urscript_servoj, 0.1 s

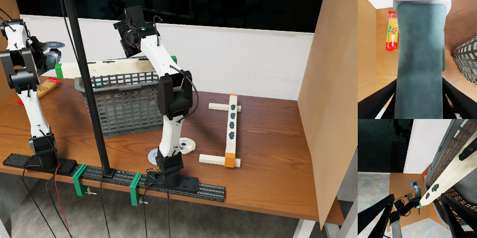R joints 38 79 98 -38 -2 79, 320 7 453, 72 61 -33, -13 -35 -93, 86. L joints 32 91 102 -76 11 33, 317 421 290, 45 9 -89, -1 -99 -10, 56. Camera -777 -413 853, 81 14 -56, 18 -98 1
servoj([0.6658, 1.3794, 1.7102, -0.6718, -0.0436, 1.3777]) # right
rq_move(33) # right
servoj([0.5657, 1.5965, 1.7725, -1.3239, 0.1850, 0.5824]) # left
rq_move(109) # left

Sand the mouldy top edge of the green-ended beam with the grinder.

servoj([0.5908, 1.3519, 1.6717, -0.5813, -0.2306, 1.2191]) # right
rq_move(31) # right
servoj([0.4851, 1.5786, 2.2072, -1.4575, 0.3119, 0.5923]) # left
rq_move(213) # left
